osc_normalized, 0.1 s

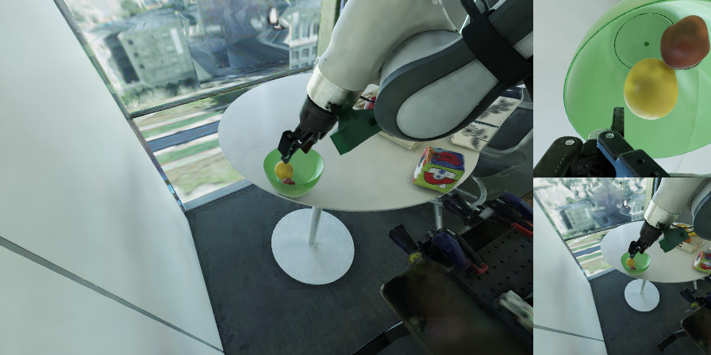R 495 324 113, 33 20 -92, -23 96 12, 66. Camera 153 539 448, 65 -26 -71, -44 -90 -8

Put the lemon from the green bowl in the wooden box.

[0.022, 0.009, -0.060, -0.046, 0.025, 0.013, -0.49]
